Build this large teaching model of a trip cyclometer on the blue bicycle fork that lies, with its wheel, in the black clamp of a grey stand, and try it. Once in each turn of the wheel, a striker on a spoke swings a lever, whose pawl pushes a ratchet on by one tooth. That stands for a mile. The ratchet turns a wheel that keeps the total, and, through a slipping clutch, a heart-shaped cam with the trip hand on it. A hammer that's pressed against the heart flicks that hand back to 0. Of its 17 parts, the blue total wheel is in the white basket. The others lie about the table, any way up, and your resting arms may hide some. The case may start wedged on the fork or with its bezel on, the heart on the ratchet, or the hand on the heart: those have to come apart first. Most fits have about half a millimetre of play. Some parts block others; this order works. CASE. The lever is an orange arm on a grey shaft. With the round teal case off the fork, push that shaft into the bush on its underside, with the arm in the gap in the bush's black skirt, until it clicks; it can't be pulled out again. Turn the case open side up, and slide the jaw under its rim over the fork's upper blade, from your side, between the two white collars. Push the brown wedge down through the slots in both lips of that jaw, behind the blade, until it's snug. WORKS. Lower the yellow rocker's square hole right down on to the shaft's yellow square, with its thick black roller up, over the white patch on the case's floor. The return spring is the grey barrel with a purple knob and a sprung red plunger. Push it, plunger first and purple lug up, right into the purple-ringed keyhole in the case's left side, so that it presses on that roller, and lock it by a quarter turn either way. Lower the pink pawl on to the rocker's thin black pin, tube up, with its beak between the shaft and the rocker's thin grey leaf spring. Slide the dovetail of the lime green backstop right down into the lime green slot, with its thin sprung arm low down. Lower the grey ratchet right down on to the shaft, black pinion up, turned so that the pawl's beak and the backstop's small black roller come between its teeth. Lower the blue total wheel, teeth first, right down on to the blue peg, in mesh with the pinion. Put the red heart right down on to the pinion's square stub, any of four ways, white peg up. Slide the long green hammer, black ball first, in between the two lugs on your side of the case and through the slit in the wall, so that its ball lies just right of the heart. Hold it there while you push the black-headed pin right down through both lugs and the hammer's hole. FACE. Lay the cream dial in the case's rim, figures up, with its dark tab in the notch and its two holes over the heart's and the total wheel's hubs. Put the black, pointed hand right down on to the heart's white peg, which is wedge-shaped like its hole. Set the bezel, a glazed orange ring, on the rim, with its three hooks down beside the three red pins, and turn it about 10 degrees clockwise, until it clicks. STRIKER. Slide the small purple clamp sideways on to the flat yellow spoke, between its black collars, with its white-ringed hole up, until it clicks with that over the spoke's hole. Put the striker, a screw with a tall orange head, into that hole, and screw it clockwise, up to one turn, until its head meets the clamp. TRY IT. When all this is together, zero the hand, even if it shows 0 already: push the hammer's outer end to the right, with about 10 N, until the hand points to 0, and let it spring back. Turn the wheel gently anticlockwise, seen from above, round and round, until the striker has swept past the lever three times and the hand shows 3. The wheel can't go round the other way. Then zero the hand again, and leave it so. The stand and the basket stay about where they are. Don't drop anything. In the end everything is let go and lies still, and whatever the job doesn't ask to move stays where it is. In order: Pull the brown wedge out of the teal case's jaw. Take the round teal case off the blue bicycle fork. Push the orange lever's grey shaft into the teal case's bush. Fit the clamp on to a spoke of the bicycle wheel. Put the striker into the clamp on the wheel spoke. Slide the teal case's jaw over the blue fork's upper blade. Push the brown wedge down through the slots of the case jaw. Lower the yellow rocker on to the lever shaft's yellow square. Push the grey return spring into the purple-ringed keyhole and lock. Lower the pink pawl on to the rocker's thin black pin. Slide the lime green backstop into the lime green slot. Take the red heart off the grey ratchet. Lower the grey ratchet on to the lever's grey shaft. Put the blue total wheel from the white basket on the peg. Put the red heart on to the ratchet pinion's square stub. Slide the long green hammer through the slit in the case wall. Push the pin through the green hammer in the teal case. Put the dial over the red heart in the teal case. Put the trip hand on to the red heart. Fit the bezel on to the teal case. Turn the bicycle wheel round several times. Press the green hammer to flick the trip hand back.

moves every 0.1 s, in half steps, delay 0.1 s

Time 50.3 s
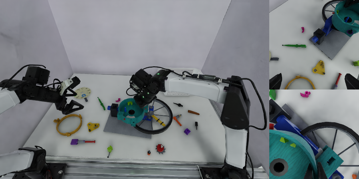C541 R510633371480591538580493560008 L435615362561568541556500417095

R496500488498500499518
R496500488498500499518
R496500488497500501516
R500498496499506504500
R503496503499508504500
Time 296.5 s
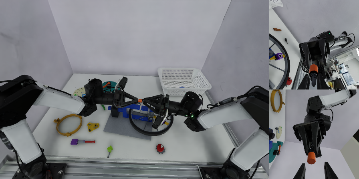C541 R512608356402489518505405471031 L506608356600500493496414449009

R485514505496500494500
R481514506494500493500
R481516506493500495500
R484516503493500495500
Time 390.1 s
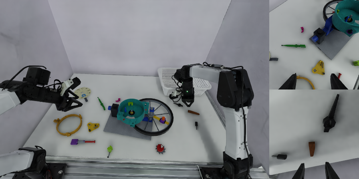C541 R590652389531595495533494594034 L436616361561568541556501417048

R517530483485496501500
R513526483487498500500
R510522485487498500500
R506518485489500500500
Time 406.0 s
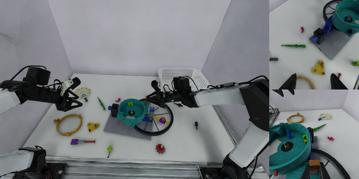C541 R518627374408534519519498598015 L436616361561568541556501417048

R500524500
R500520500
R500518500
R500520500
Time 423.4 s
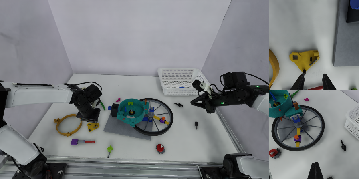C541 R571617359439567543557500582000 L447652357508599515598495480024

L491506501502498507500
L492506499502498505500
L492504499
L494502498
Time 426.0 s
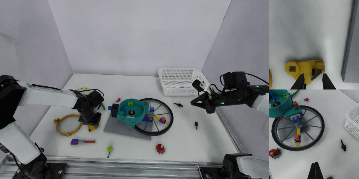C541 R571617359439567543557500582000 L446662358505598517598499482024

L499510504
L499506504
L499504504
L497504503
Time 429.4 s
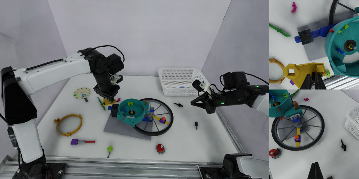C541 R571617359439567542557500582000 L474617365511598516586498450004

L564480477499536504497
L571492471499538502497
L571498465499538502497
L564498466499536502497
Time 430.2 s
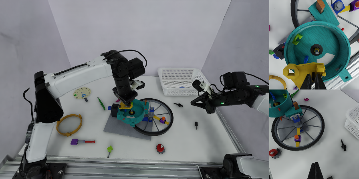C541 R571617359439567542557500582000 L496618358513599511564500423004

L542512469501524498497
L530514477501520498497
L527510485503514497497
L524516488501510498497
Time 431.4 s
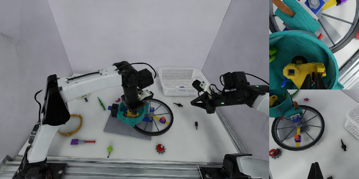C541 R571617359439567542557500582000 L502627354512599508553500415004

L510490491502502494497
L510490491502502494497
L510490491502502494497
L507490492502502494497
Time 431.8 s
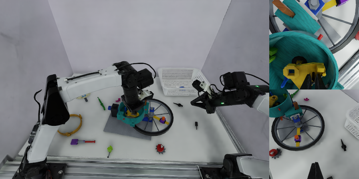C541 R571617359439567542557500582000 L503627354513599508553500415004

L505490493
L502490494
L501490496
L500490500
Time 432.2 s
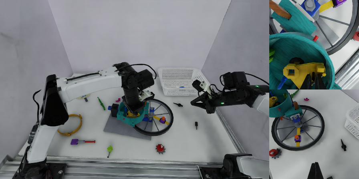C541 R571617359439567542557500582000 L504627353514599508551500414004

L499490502
L499490504
L499490504
L499490504
L499492504
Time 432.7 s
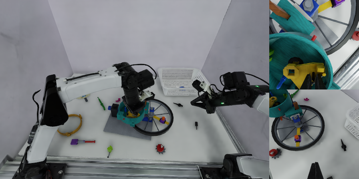C541 R571617359439567542557500582000 L504627353514599508551500414004

L499496504
L499498504
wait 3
L497500501
L497502501
L497504501
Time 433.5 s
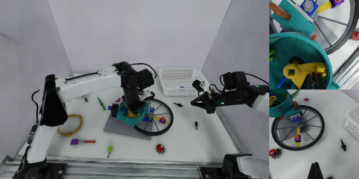C541 R571617359439567542557500582000 L504626353515599508551500414004

L497508501
L498514499
L498518499
L498520499
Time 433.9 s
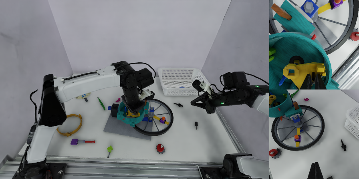C541 R571617359439567542557500582000 L504626353516598509551499414004

L500524500
L500528500
L500524500
L501526503
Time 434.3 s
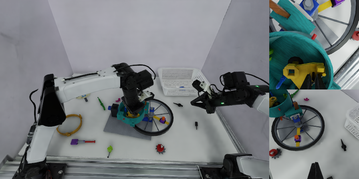C541 R571617359439567542557500582000 L503628352515598508551500414004

L501524503
L502524501
L502526501
L502526501
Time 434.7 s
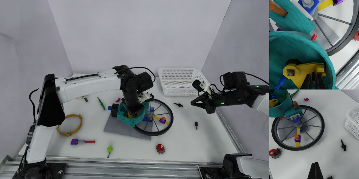C541 R571617359439567542557500582000 L504630352515598508551500414004

L500524500
L499520502
L501512503
L502510501
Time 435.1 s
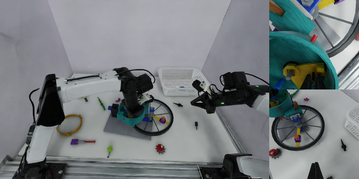C541 R571617359439567542557500582000 L504632352515599508551500414004

L502510501
L500510500
L499510502
L501508503
L502506501
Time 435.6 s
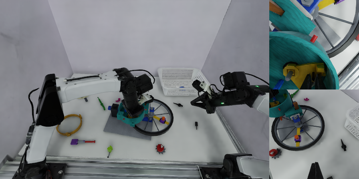C541 R571617359439567542557500582000 L504632352515598509551499414004

L500506500
L500506500
L500506500
L500506500
L500506500
L500506500
L500506500
L500506500
L500502500500500500514
L500500500500500500510
L497482497500500500508
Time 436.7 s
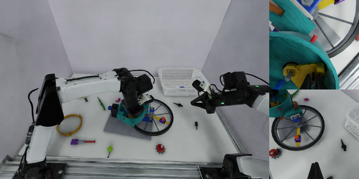C541 R571617359439567542557500582000 L504632353516598509551500414009

L489464494
L485438490
L481412488
L481426488
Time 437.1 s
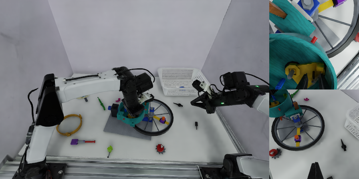C541 R571617359439567542557500582000 L504629353517598510551499414014

L477456487497500507500
L473490486494500511500
L477494487494500511500
L484492492497500507500
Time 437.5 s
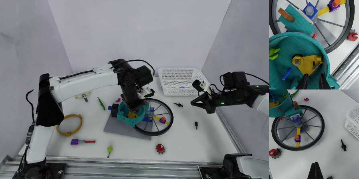C541 R571617359439567542557500582000 L504622353518598510551499414014

L486492492498500506500
L491492495
L493496497
L496496499
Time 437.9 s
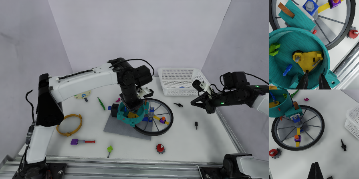C541 R571617359439567542557500582000 L502621352516598509551500414013

hold
L499504502
L501504503
L504504501
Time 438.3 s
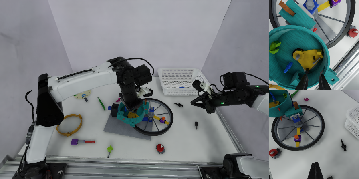C541 R571617359439567542557500582000 L501621351515598509551500414013

L504504501
L504502501
L504504501
L502504501
L504504501
L474500507498504499510
L446498514496510499510
L418494518496514500507
L429476518498512495500
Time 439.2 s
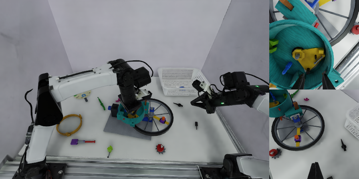C541 R571617359439567542557500582000 L498625352512599506550499413023

L431460513500516487511
L431466502501520485511
L415482494498524489507
L435482497498520489500
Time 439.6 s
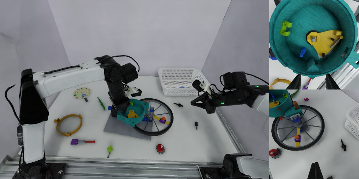C541 R571617359439567542557500582000 L486623354513599504547498412033

L435484497499520487511
L436490489499522487511
L420502480498524489508
L437494485500518489500
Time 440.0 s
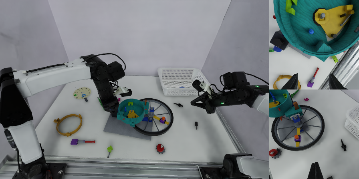C541 R571617359439567542557500582000 L474623354515599501541495409043

L444498479501520485500
L447510469502522484500
L438522460499522485500
L435522458502522484500
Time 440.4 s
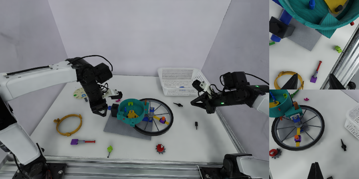C541 R571617359439567542557500582000 L463625351517599499535493407044

L440520460505522481500
L446524461503522480500
L448530457503524480500
L451532454506526479500
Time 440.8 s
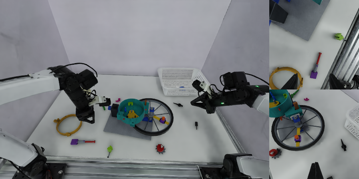C541 R571617359439567542557500582000 L452630345522598498529492405044

L454534451505526481500
L464540448509530476500
L475548448512532473500
L485548454512530475500
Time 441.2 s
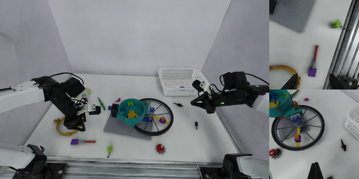C541 R571617359439567542557500582000 L443636338528596498520492402044

L473542475510526478500
L460536500512520481500
L450538509508518486500
L440538501509520486500
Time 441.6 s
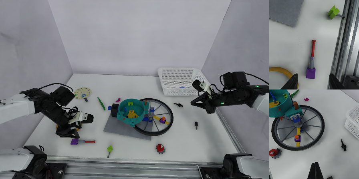C541 R571617359439567542557500582000 L436643335534594500513495401044

L446532495509522486500
L449530489509522486500
L460524487509522486500
L480516484505520487500
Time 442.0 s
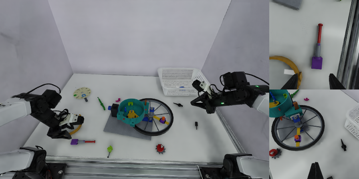C541 R571617359439567542557500582000 L425648337536593503512499401044

L494520481505518487500
L504524478502516488500
L505530476500512487500
L504526482500510487500
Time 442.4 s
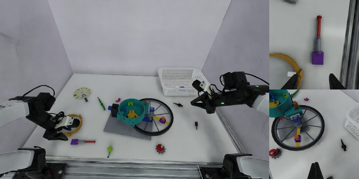C541 R571617359439567542557500582000 L422651336538592503506501400044

L505522487502508488500
L507520488502506488500
L508520486502506488500
L506520485502506488500
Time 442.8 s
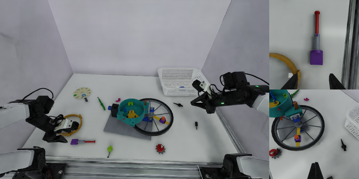C541 R571617359439567542557500582000 L421654335539592504504502400044

L507514488500504487500
L511510489500504489500
L513504488500504489500
L514504486498504489500
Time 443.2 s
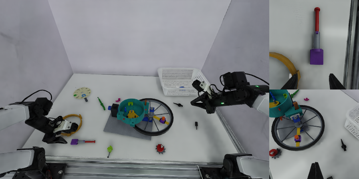C541 R571617359439567542557500582000 L420656335540592505504504400044

L515504484497504490500
L514504486497504490500
L511504487497502492500
L507500492498502493500
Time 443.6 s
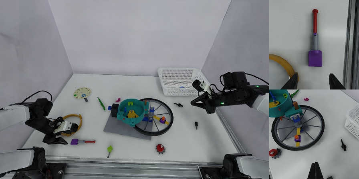C541 R571617359439567542557500582000 L421656334542591504503503400044

L504500495
hold
hold
hold
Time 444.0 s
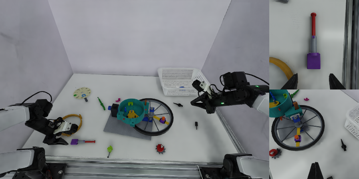C541 R571617359439567542557500582000 L422656334545589504502503400044

hold
L504510500
L510518502
L516526502
L521528508
L515520510
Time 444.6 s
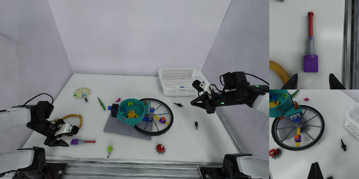C541 R571617359439567542557500582000 L423659332545589502501502400044

L508512512
L504506512502494501500
L505506510
L504506506
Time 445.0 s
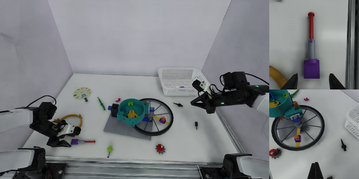C541 R571617359439567542557500582000 L424661333545589503501503400044

L507508505
L507510503
L509512504
L509512504
